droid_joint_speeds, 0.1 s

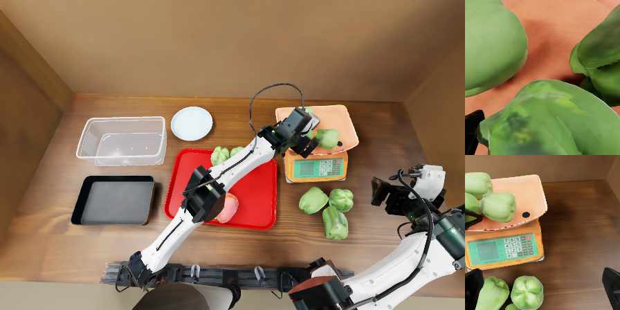R joints -63 62 61 -49 -45 -41, 229 -430 282, 84 -7 -54, -8 -100 0, 95. L joints -46 149 142 -35 0 2, 460 -249 142, 50 -55 -67, -73 -68 1, 96. Camera -4 -12 845, 48 2 -88, 3 -100 0

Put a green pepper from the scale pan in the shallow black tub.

[0.00, 0.00, 0.00, 0.00, 0.00, 0.00, 0.00, 0.00, 0.08, 0.16, -0.10, 0.00, 0.01, 0.00]
